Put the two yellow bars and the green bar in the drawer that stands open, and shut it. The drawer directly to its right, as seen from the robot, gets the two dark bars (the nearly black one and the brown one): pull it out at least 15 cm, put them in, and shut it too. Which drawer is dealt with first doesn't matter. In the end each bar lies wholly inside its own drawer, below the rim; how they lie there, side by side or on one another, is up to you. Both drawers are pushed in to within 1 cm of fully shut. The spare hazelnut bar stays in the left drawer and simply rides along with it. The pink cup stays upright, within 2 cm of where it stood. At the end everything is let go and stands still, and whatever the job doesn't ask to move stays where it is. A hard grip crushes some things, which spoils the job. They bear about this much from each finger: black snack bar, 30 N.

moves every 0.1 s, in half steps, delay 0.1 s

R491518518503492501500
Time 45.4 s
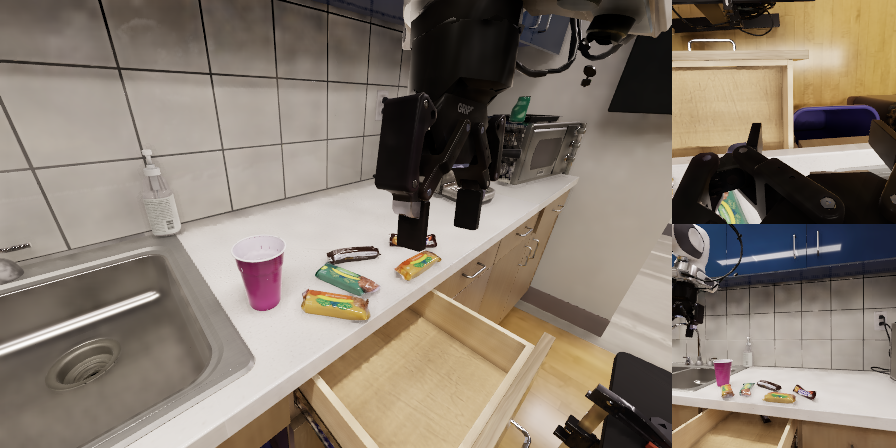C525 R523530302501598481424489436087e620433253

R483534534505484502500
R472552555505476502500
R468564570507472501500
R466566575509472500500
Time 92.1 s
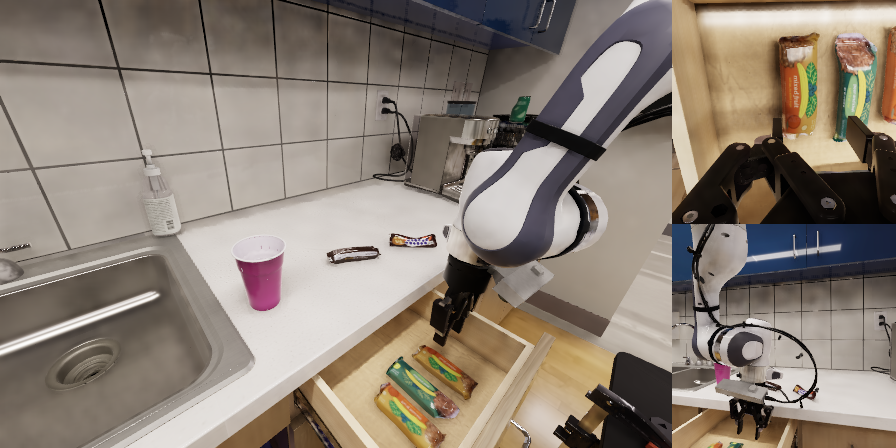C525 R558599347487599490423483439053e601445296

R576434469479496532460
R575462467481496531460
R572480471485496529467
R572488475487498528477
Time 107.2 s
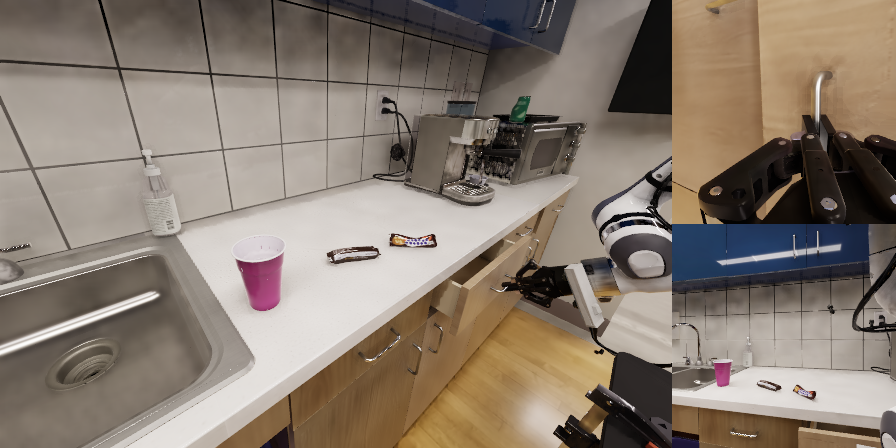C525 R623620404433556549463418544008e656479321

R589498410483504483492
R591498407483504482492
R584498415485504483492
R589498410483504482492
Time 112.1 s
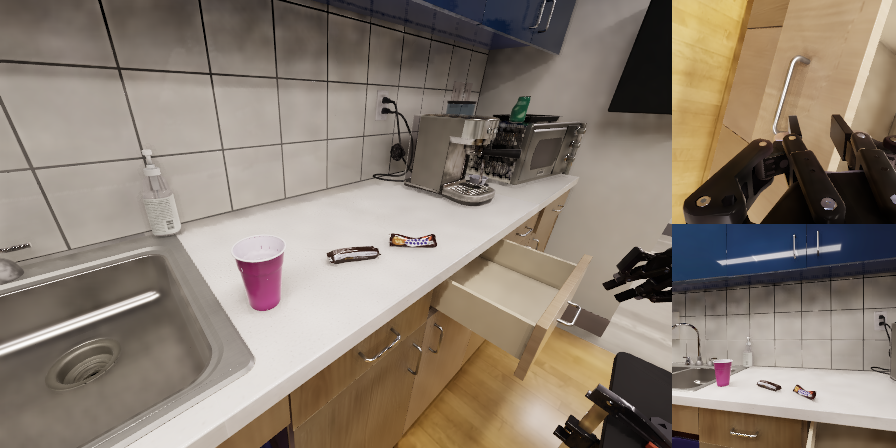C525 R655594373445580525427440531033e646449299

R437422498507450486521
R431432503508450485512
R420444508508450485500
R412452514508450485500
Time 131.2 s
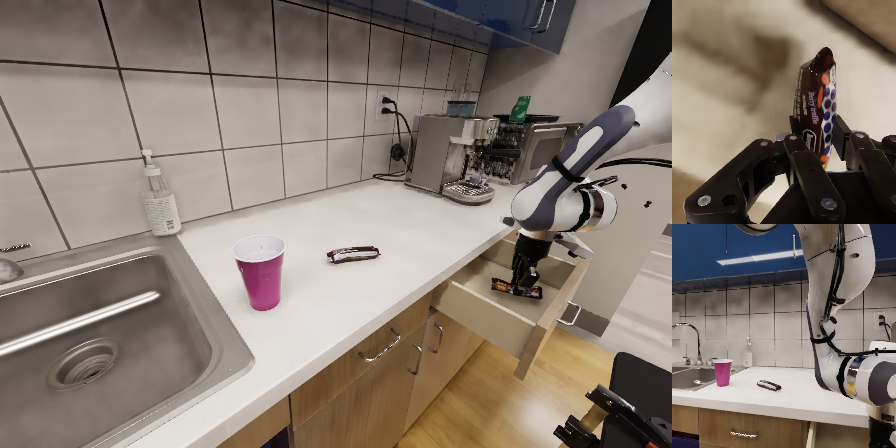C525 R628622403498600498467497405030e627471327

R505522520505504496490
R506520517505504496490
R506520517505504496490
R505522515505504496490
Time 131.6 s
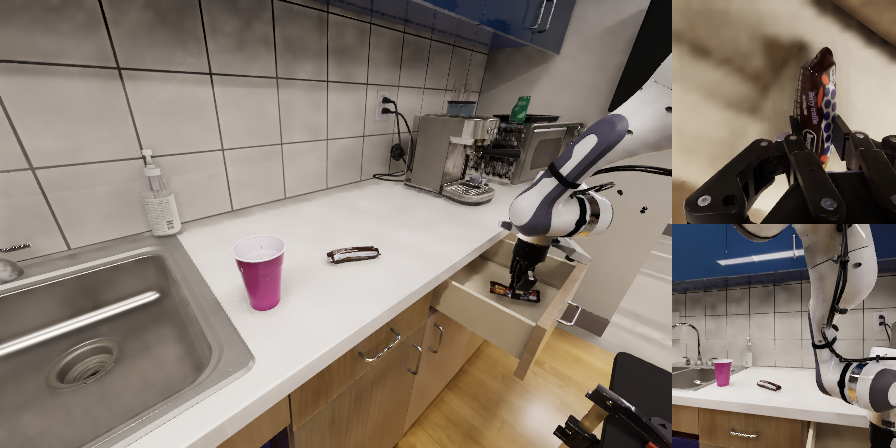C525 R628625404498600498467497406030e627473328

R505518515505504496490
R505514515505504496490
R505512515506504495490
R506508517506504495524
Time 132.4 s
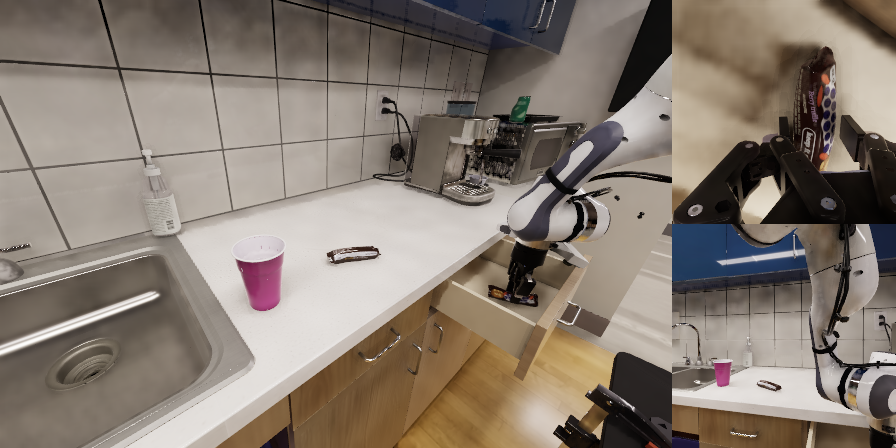C525 R628627404498600498467498406054e627475329

R505504511504502494500
R505504511
R503504507
R504502505
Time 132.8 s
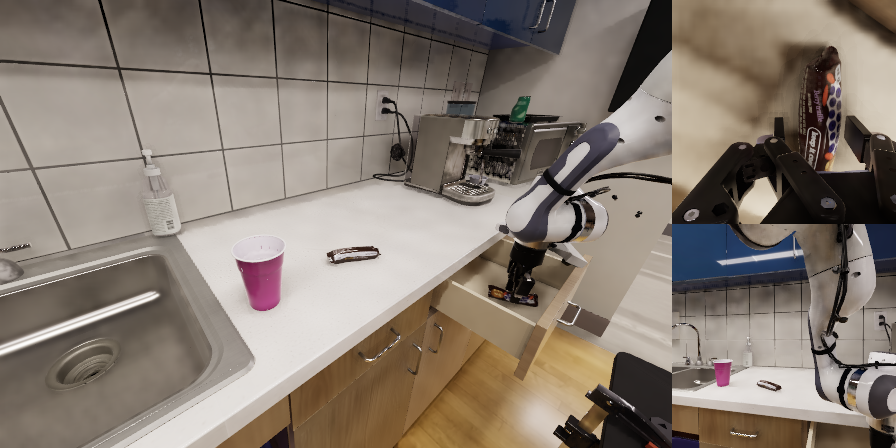C525 R628628405500600500466499406054e626476330

R503502503
hold
hold
hold
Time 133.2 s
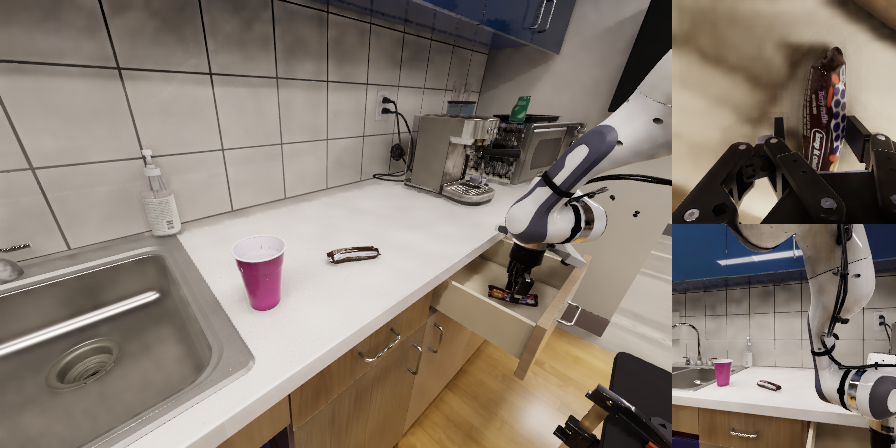C525 R628628406501600500466500406054e625476330

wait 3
R499472498
R499444498
R499398498499498503500
R498356492498496501500
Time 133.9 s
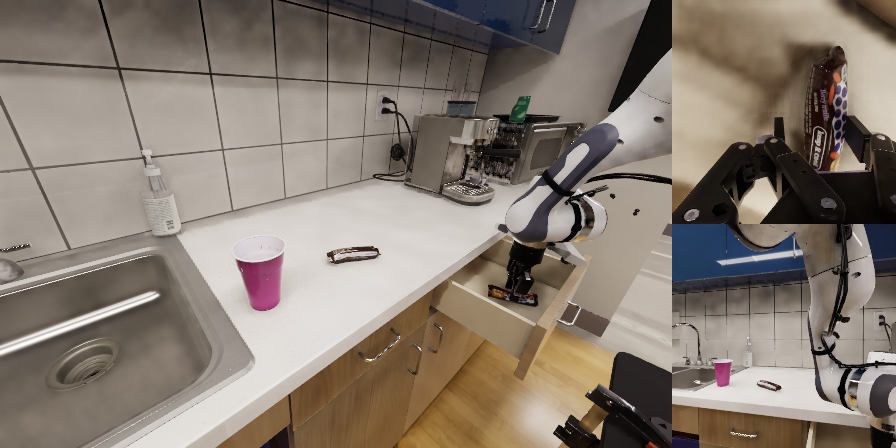C525 R629625408501600501466502406054e625473328

R498328481496490502500
R495362469495490503500
R495362460495486503500
R496360458495484503500
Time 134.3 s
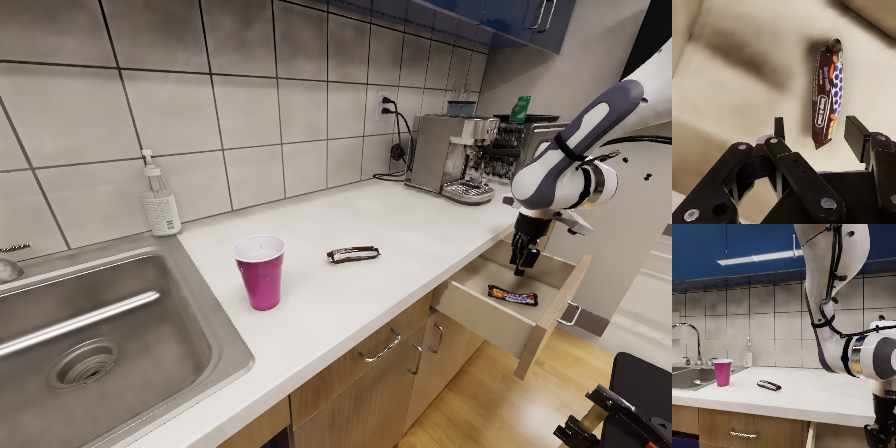C525 R629604411501600502468503405054e625463321

R494348459495480503500
R470340459495478503500
R448340454495474503500
R422378450495476504500
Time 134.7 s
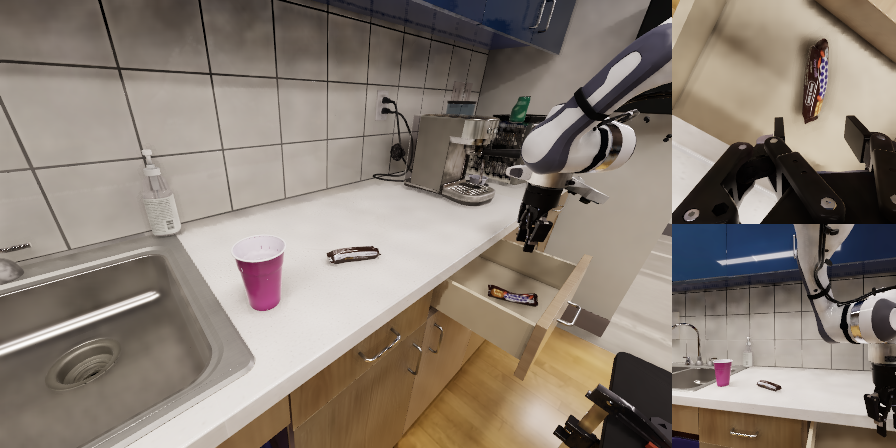C525 R626584410502600502475502403054e623453311

R409416447495478503500
R404450445495480503500
R427474452495484503500
R428484454495488503500
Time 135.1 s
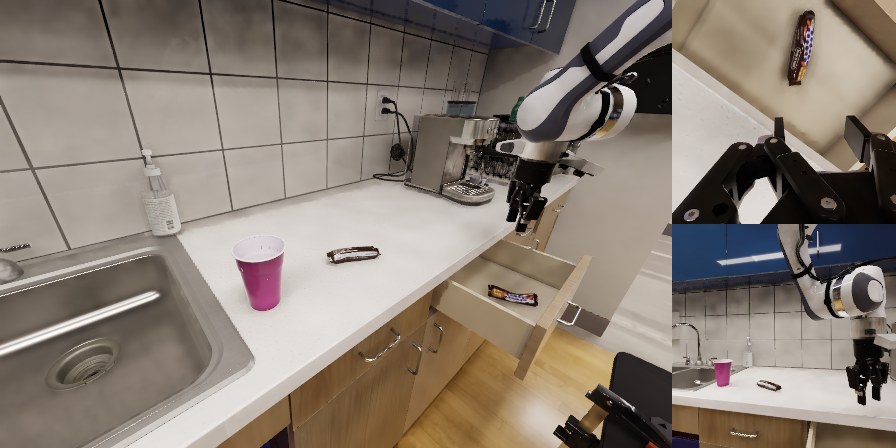C525 R613573408501600502485502401054e620447305

R425488458495490503500
R412488457495490503500
R426488459496492500500
R424488460496492500500
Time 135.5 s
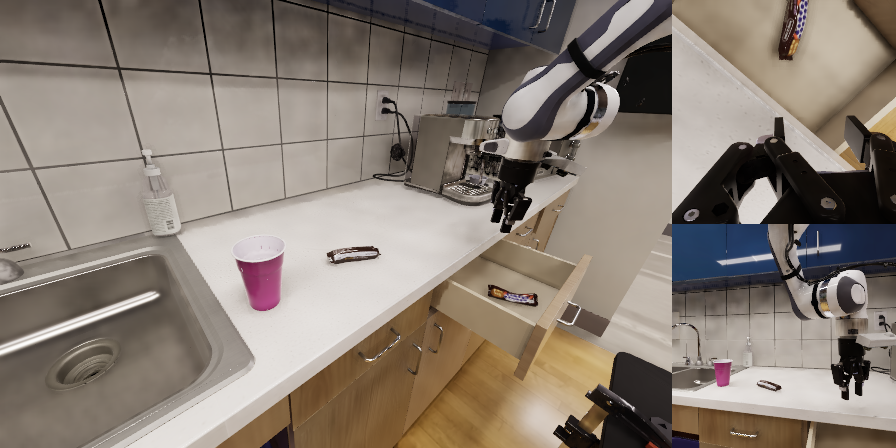C525 R601574406500600502489502401054e617447304

R422486459496490500500
R414486458496490500500
R431486461496492500500
R431488461497492497500
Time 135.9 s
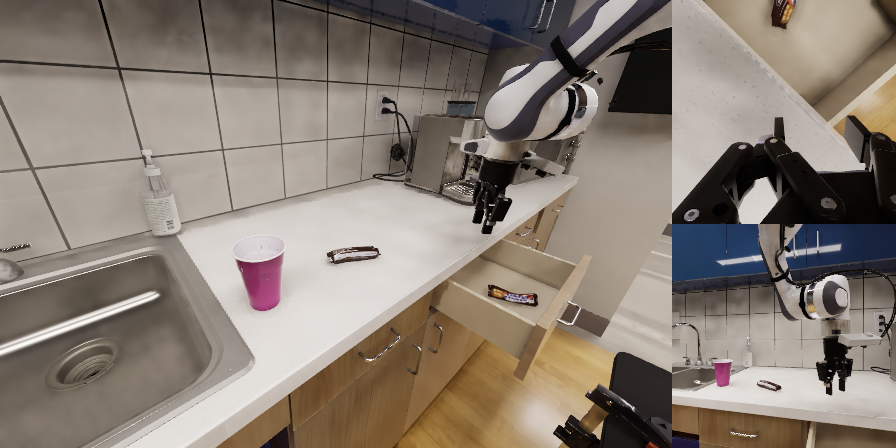C525 R589573404499600501494501400054e614447304

R428488463497492497500
R419488463497490497500
R434488467496492500500
R430490468496492500500
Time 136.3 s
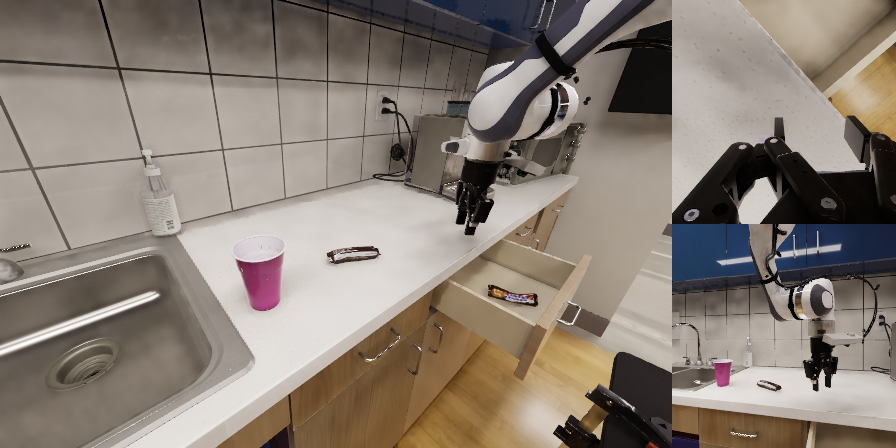C525 R577573401499600502498502400054e611447303

R427490472495492498500
R415490473495490498500
R430492477495492498500
R425496480496492500500
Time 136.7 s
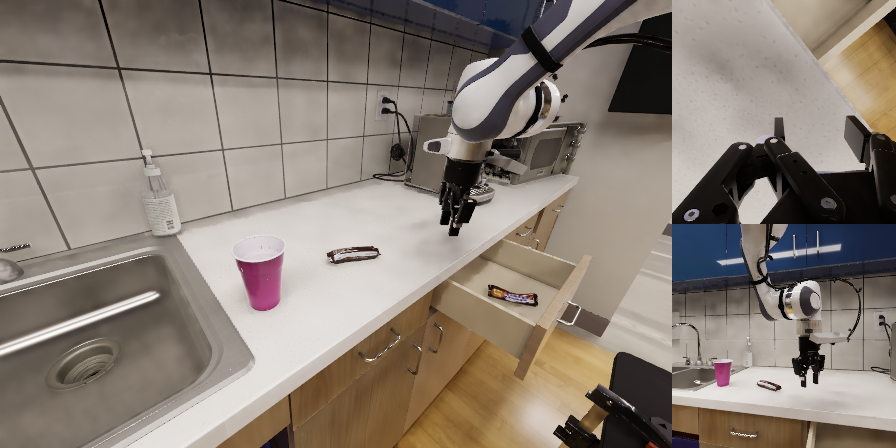C525 R566572398499600502502502400054e608447303

R424498483495490498500
R414500480495490498500
R429500485495492498500
R424500484495492498500
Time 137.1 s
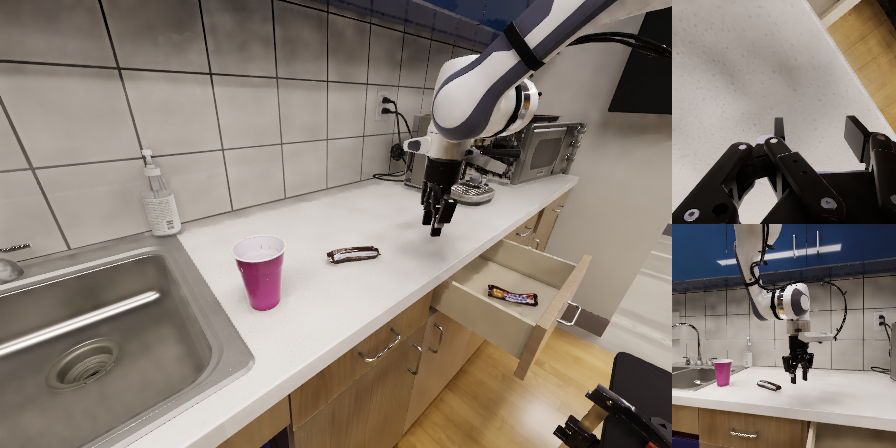C525 R554572396499600502506502400054e605448304

R422500483495490498500
R410500482495490498500
R426500484495492498500
R424500484495492498500
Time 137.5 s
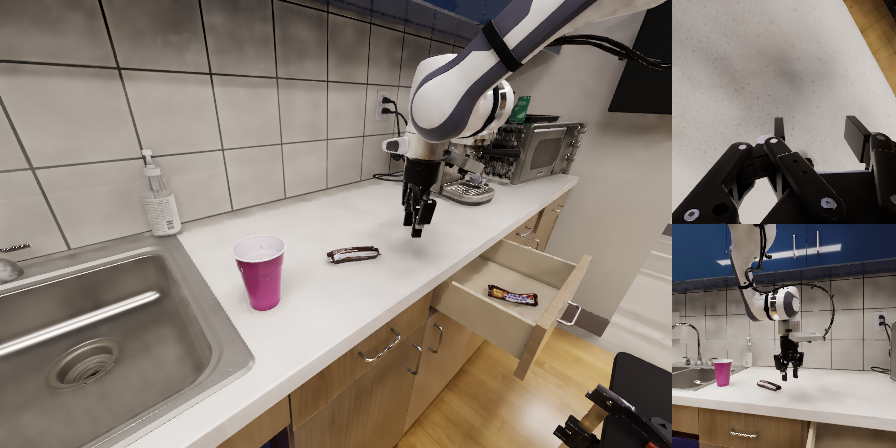C525 R542572394499600502510502401054e601450305

R423500485495490498500
R411500484495490498500
R427500485495492498500
R425500486495492498500
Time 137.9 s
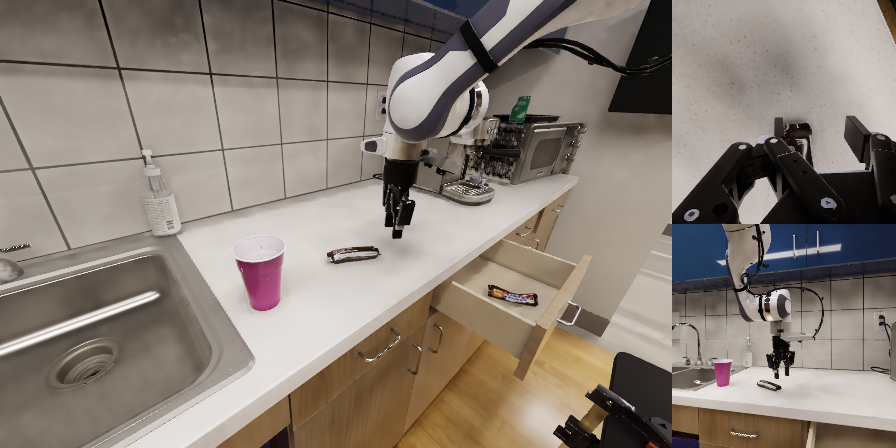C525 R531572393499600502514502401054e597453307

R430500486495492498500
R432500487497492497500
R437500487497492497500
R446500488495494498500
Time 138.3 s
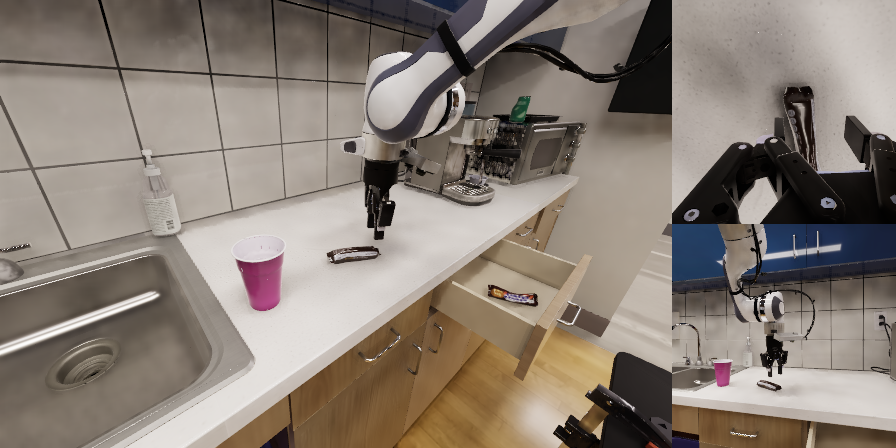C525 R521572391500600502517502402054e593456308

R464500490495496498500
R472498491495496498500
R476498491495496498500
R475498489495496498500
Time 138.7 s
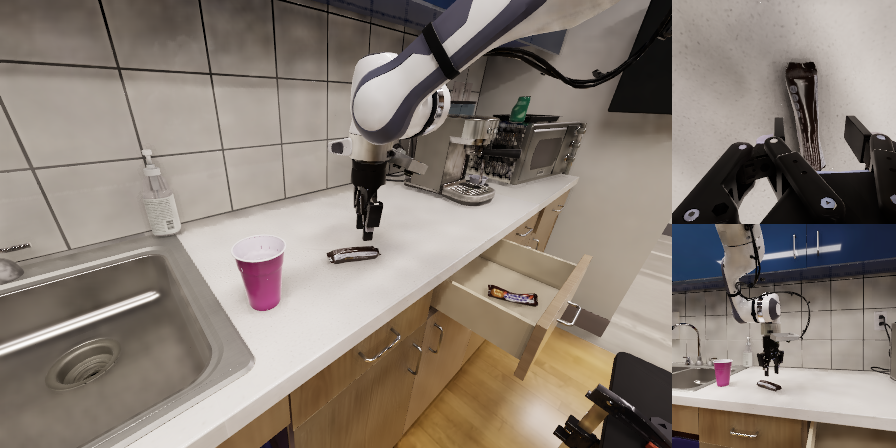C525 R516572391499600502519502402054e590458309

R474498488495496498500
R474498488497496497500
R474496488
R476496487
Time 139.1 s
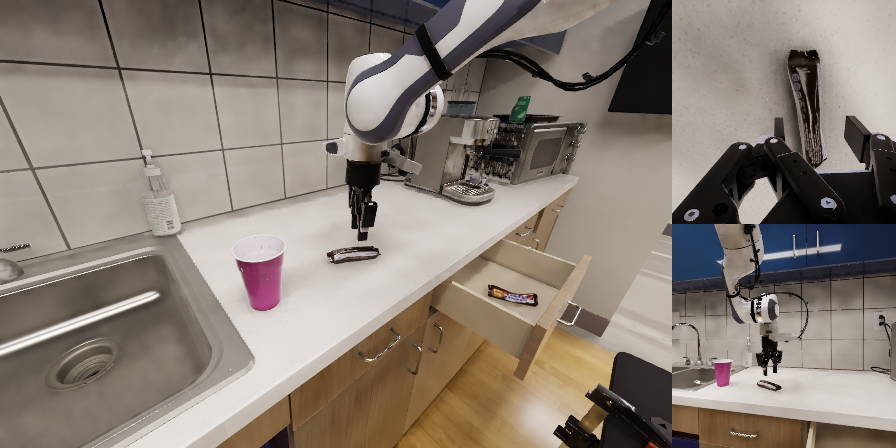C525 R513572391499600502520502402054e589459310

R483496488
R490498489
R495498489
R496498491
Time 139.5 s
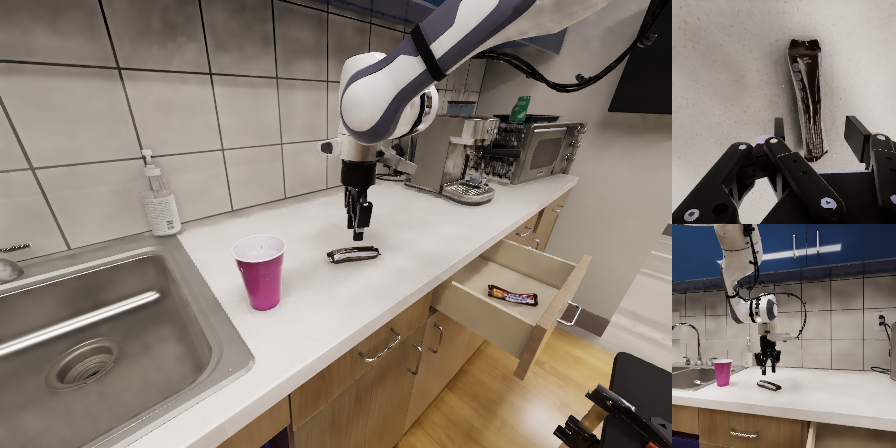C525 R512572391500600502520502402054e588459310

R498496490
R498496490
R496496491
R495498494
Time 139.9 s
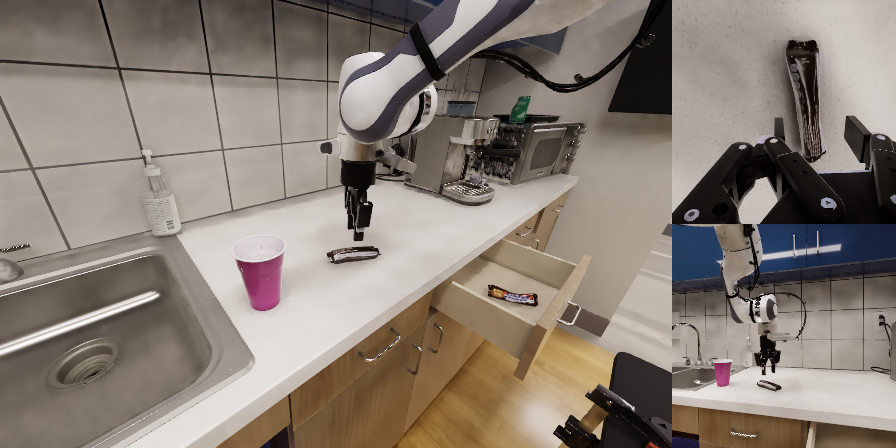C525 R512572390501600501520501402054e588459310

R496500495
hold
hold
hold
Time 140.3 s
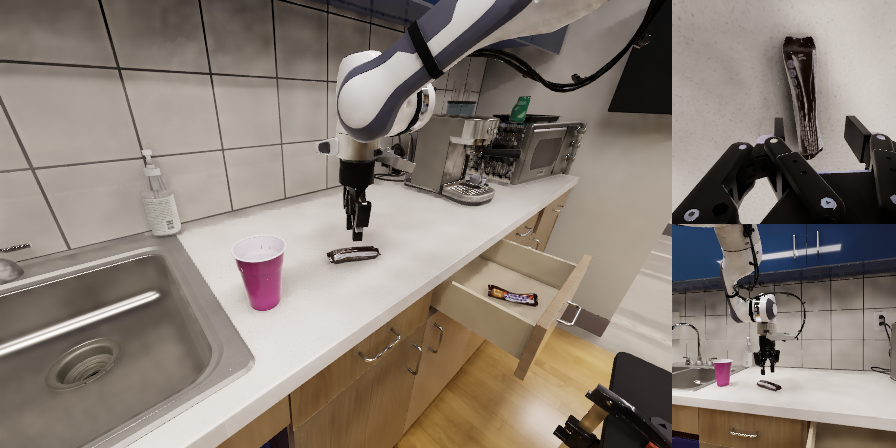C525 R511572389501600500520500402054e588460311

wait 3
R499520503499490503500
R501542506499480503500
R499540507499482503500
R498548510501486502500
R498544514503490503500
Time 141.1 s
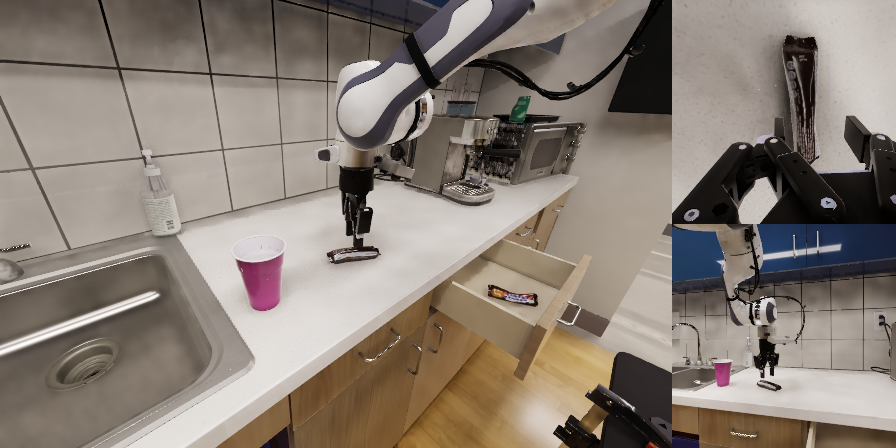C525 R511577389501600498527498404054e587462312

R498542514503492503500
R498536514503494503500
R498530514503496503500
R498524514503496503500
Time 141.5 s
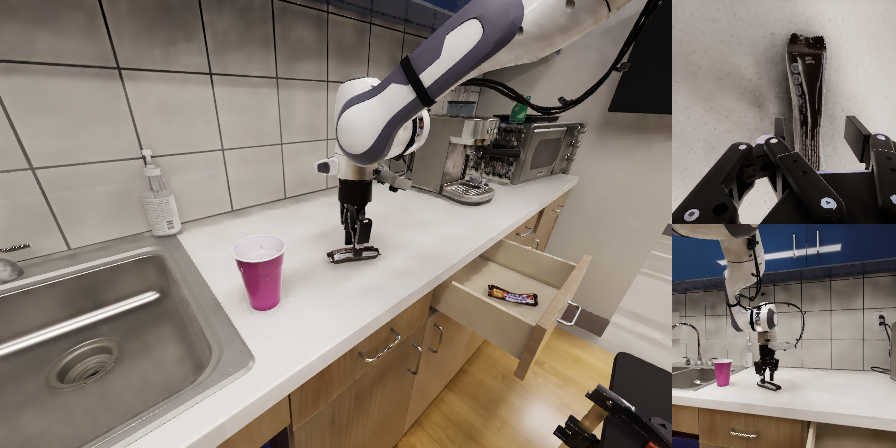C525 R511583389501600498529498404054e586464314

R500522513503496503500
R500520513503496503500
R500520513505496502500
R500518515505498502500
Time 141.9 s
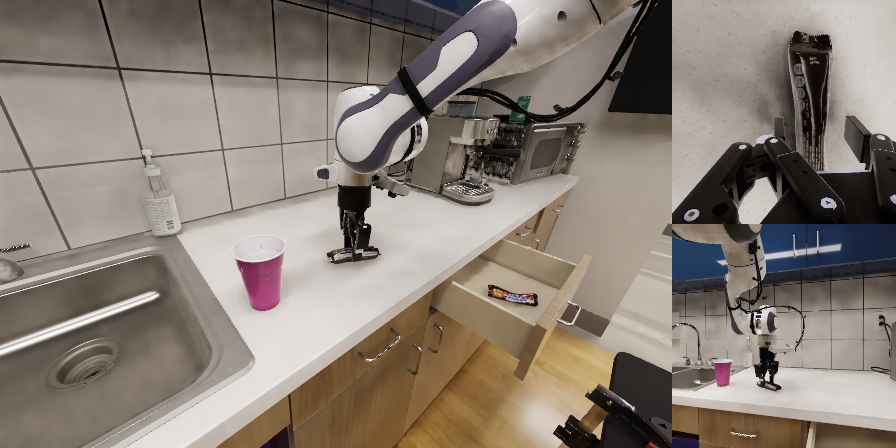C525 R511586389501600498529497404054e586466315

R501514513505498502500
R501510513505498502500
R501506513505498502500
R501504511505498502500
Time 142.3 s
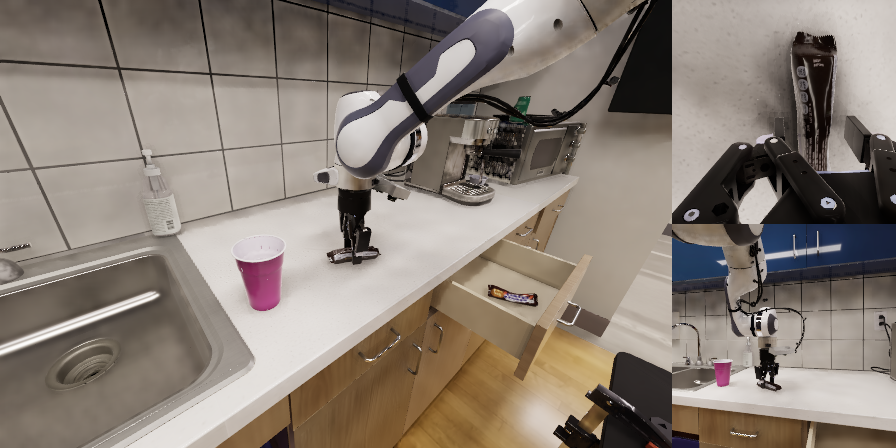C525 R511587389501600498529497404054e586467316

R501502511
R501502511
R502504508
R502504504
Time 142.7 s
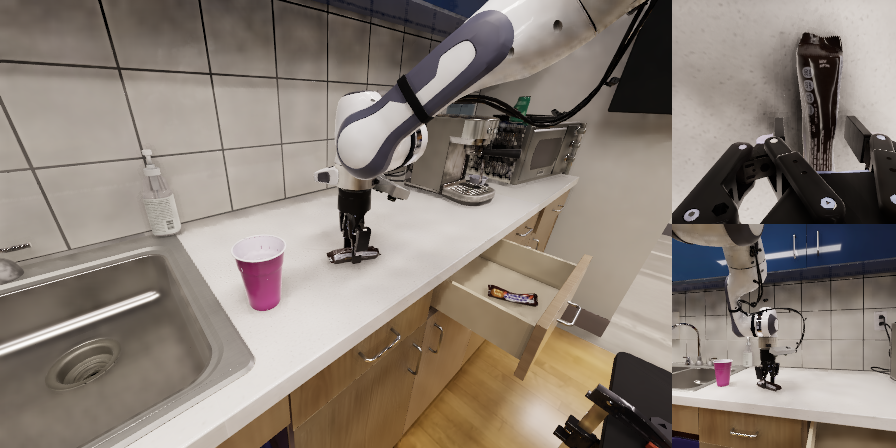C525 R511587390500600499530499404054e586467316

hold
hold
hold
R503498497
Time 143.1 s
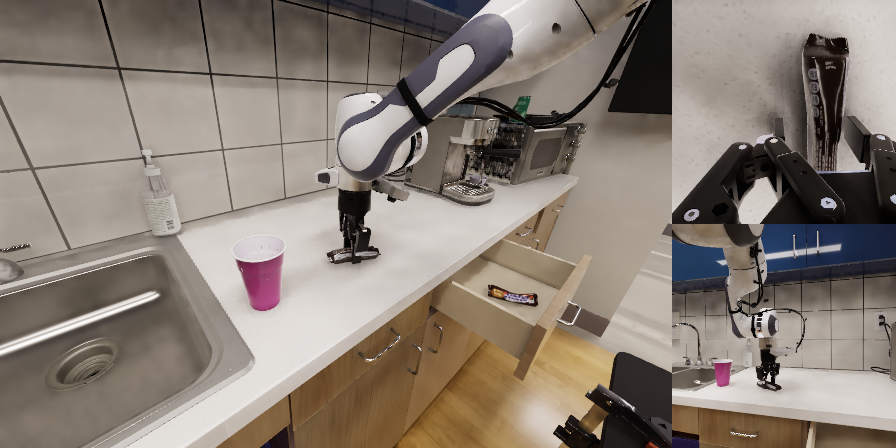C525 R510588391500600500530500405054e585467316

R503498497
R504498498
R504498498
R502496499
R502496499
R502496499500500500474
R502496499500500500474
R502496499500500500477
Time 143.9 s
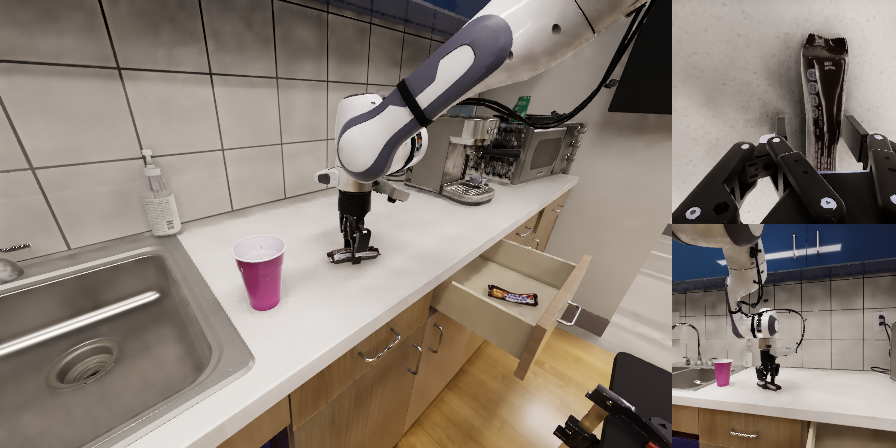C525 R511588391500600500530500405041e585467316

R502496499500500500486
R502496499
R501496497
R501496497
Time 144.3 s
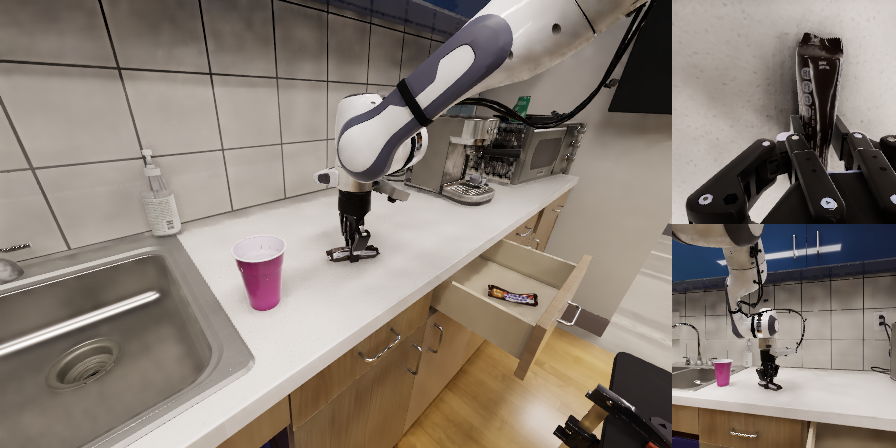C525 R511588391500600500530500405027e585467316

hold
hold
hold
hold
hold
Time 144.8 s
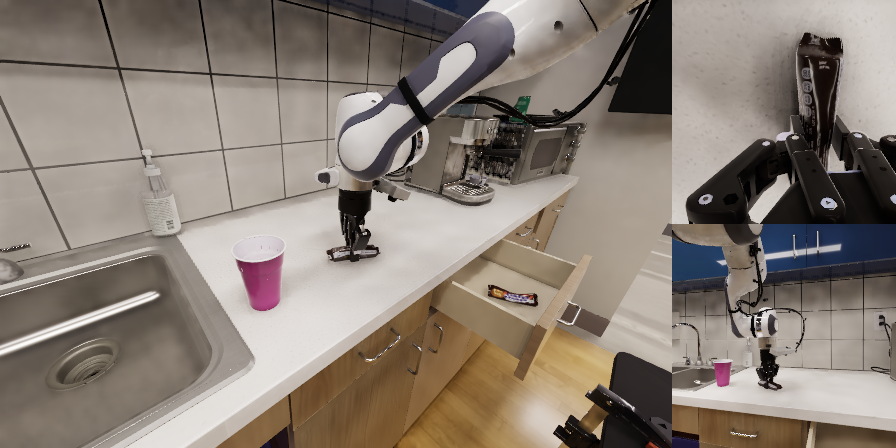C525 R511587390500600500530500405027e586466315

R500486500
R500468500
R500440500
R501418497
R503420492
R499432489
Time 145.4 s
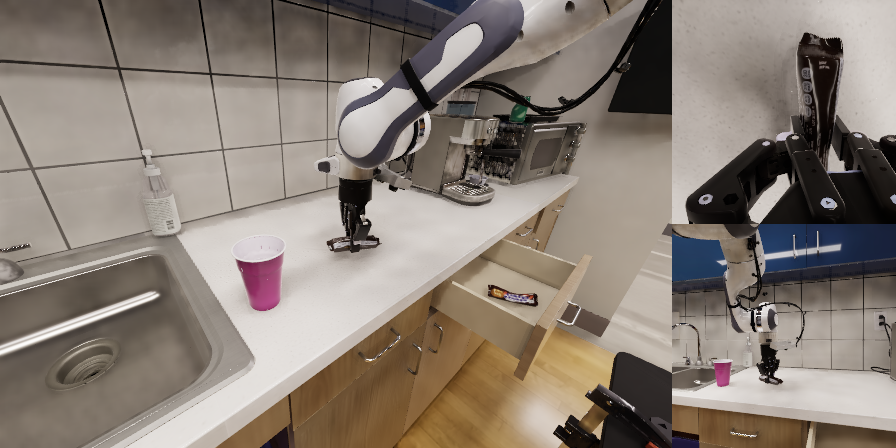C525 R511578392501600503531502405027e587463313

R499460487492500502500
R499484487493502503500
R497498488493502503500
R497504488493502503500
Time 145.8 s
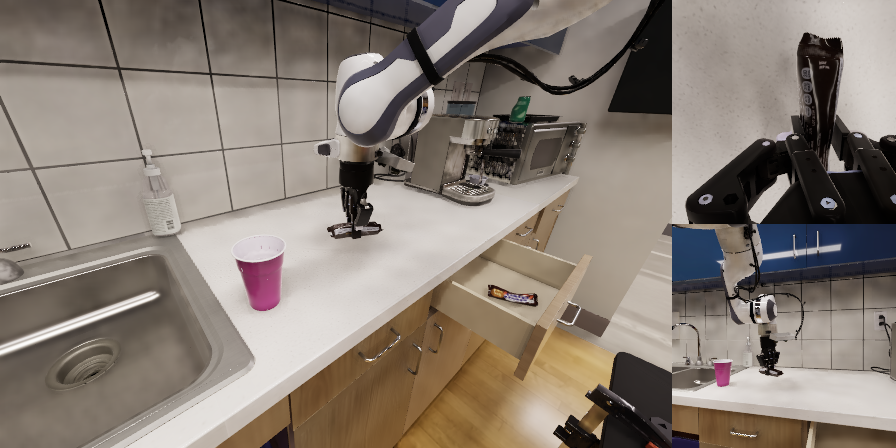C525 R511573392501600503531503405027e588460311

R495502489493502503500
R495500489493502503500
R494500492493500503500
R497500495
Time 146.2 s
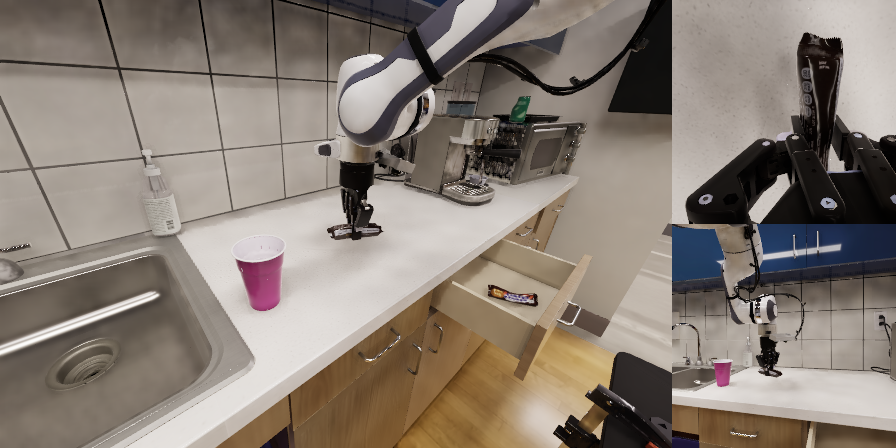C525 R511573391500600501530501405027e588460311

hold
hold
R496500502
R497500503
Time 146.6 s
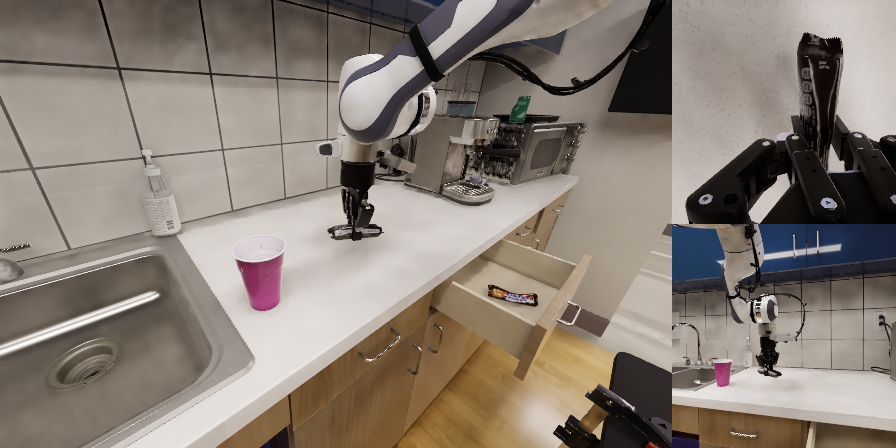C525 R511573390500600500531500405027e588460311

R495500504
R497500503
R497500503
R497502503
R497502503
R497504503
R497504503
R498504501
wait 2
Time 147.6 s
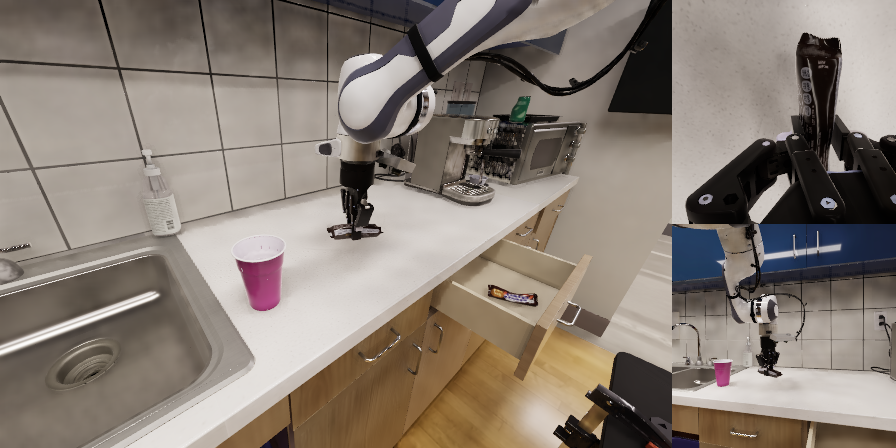C525 R511573390500600499531499405027e588461312

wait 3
R526500503502504499500
R553500509502508499500
R583500512502512499500
R604498511502514499500
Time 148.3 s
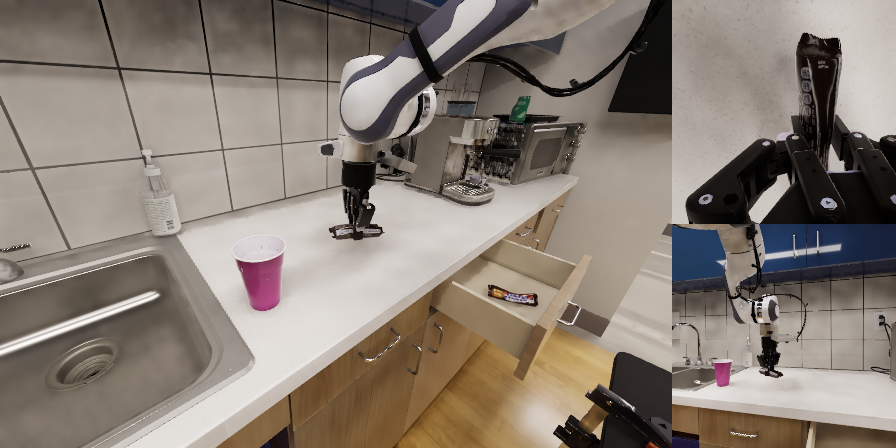C525 R515574392500600499528499404027e590460312

R614494509503516501500
R592490499503512501500
R591488495504510500500
R592488495504510500500
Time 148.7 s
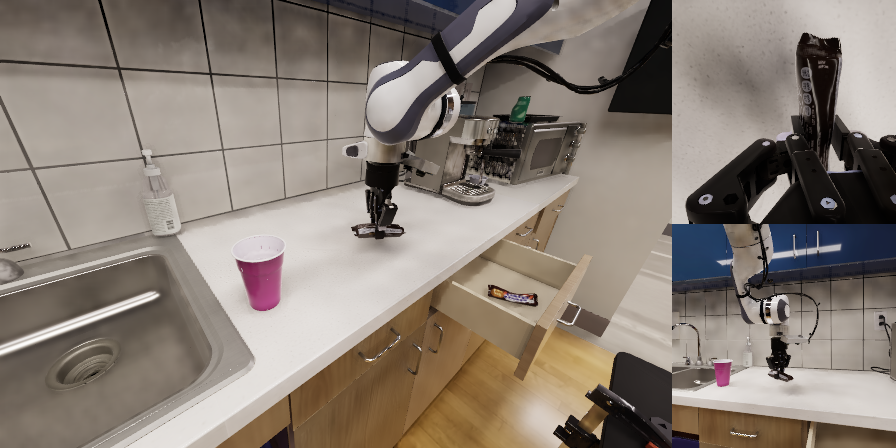C525 R528574396500600498522498402027e595458312

R602488497504512500500
R588488495505510502500
R592488495505512502500
R594490494505512502500
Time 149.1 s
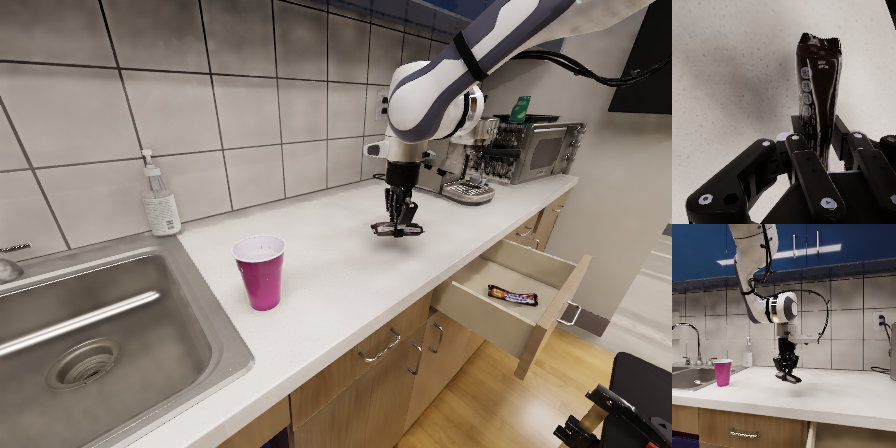C525 R540574397500600498516498401027e599455310

R604490496504514500500
R588490495504510500500
R590490494504510500500
R592490495504512500500
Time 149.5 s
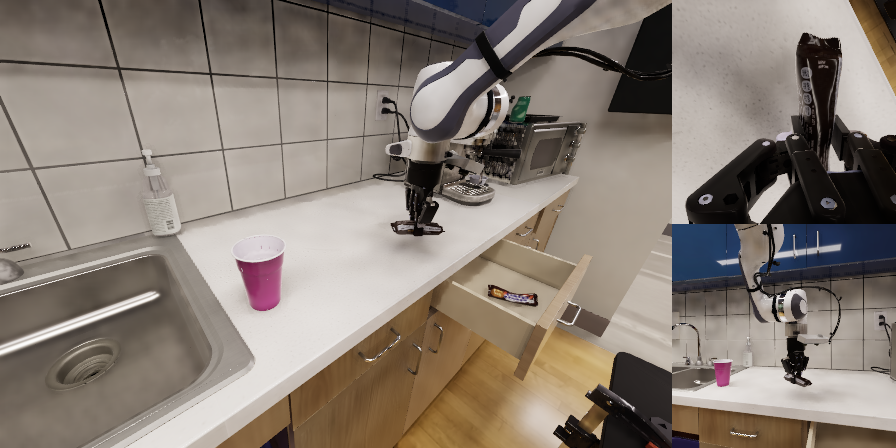C525 R552574399501600498511498401027e603452308

R599490496504514500500
R583490494505512502500
R587490493505510502500
R591492493505512502500
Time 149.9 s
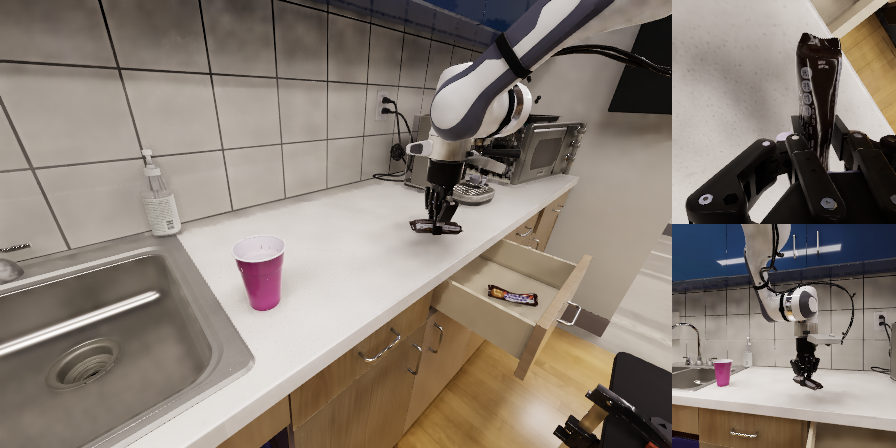C525 R564574401500600498505498400027e606450307

R600492493504512500500
R584490492504510500500
R584490487504510500500
R586490482504512500500
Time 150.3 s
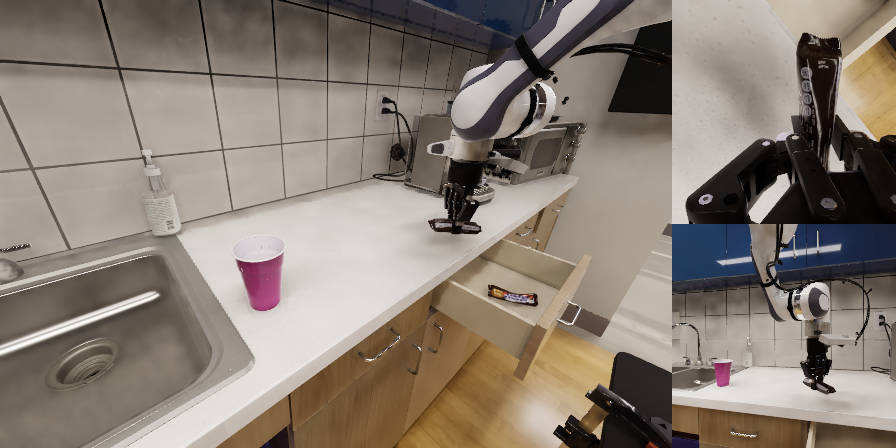C525 R576574403500600497499497400027e610449306

R598490479504514500500
R582490477505512502500
R584490472507512501500
R587490464507512501500
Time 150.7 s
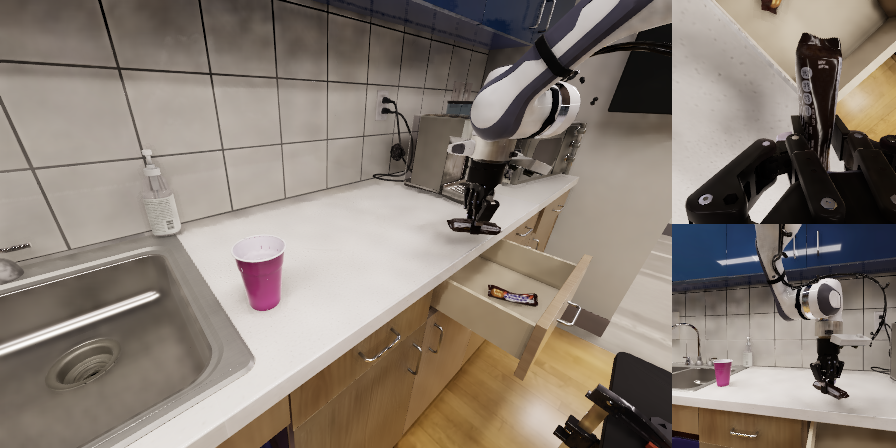C525 R588574402500600497493497400027e613447304

R594490456504514500500
R578490459504512500500
R575506458504514500500
R574522455506516499500
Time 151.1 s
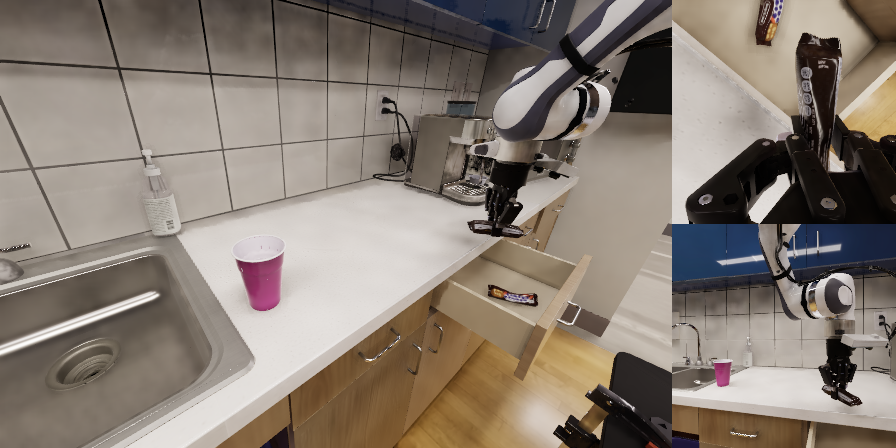C525 R600574399500600497487497401027e616446302

R579538452506518499500
R562530458504514500500
R544544466504516500500
R526558475504516500500
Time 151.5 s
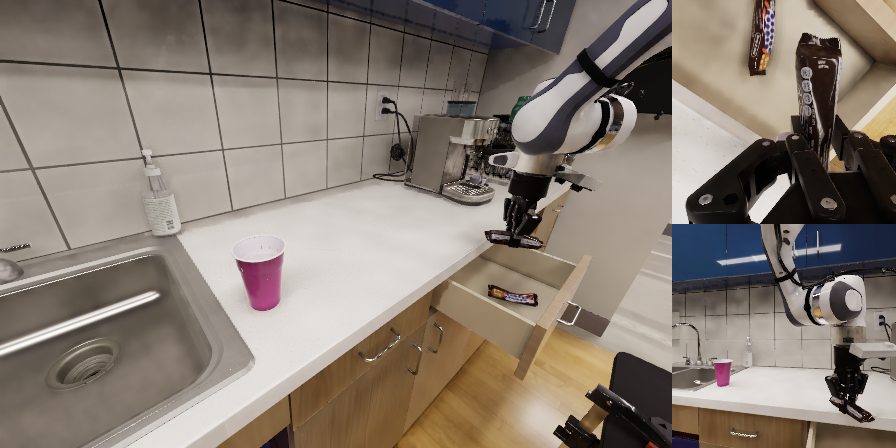C525 R609580395500600498480498402027e618446302

R518580481504516500500
R515572484504516500500
R510582489504516500500
R507586492504518500500
